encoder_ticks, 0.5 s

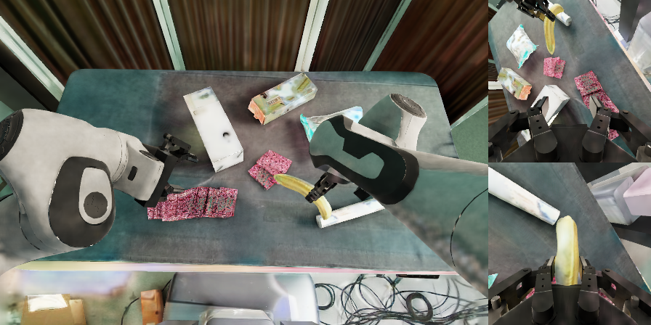R joints -5 1 3 -141 22 129 72, 427 -212 143, -18 30 -94, -68 65 34, 35. L joints -24 -28 13 -154 -28 142 84, 421 105 291, 22 -44 -87, -80 43 -41, 62. Camera 190 -27 856, 41 1 -91, 0 -100 0
1993,2063,2079,446,2296,3513,2863,35,1775,1726,2193,293,1734,3665,3006,62

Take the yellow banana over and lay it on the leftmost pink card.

2030,2104,2119,563,2537,3327,3040,35,1615,1861,2311,379,1518,3711,3311,62
